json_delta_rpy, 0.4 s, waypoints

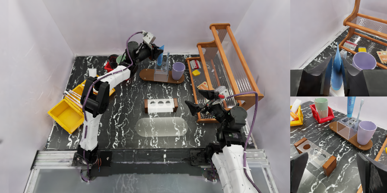R 244 -212 227, 79 61 5, 61 -79 0, 90. L 543 -66 246, 56 -83 6, -83 -56 2, 14. Camera -123 11 849, 51 2 -86, 0 -100 -2

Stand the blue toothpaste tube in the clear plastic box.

{"right": {"position": {"x": 0.0, "y": 0.1, "z": 0.2}, "rotation": {"roll": 0.0, "pitch": 0.0, "yaw": -0.1}}, "left": {"position": {"x": 3.9, "y": 0.5, "z": -50.3}, "rotation": {"roll": -0.4, "pitch": 0.8, "yaw": 0.0}, "grip": 0.00}}
